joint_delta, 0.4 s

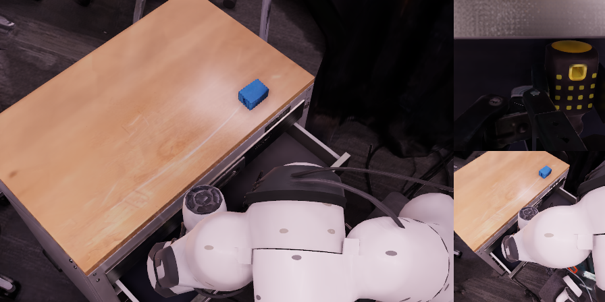R joints -115 -42 151 -136 73 161 -32, 395 170 -182, 1 -1 -100, -4 100 -1, 29. Camera 23 464 1088, 38 -36 -85, -68 -73 0

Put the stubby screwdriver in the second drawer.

R504481496520512487496472
